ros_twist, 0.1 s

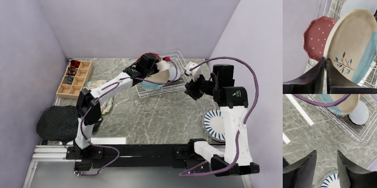R 232 -231 345, 61 52 -60, 76 -61 24, 40. L 444 -76 257, 73 -50 -46, -67 -41 -62, 7. Camera -174 3 955, 52 -2 -85, -1 -100 2

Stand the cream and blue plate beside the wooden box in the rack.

right_twist: {linear: {x: 0.000, y: 0.000, z: 0.000}, angular: {x: 0.00, y: 0.00, z: 0.00}}
right_gripper: {position: 0.040}
left_twist: {linear: {x: -0.021, y: -0.006, z: -0.097}, angular: {x: 0.01, y: 0.04, z: -0.02}}
left_gripper: {position: 0.000}
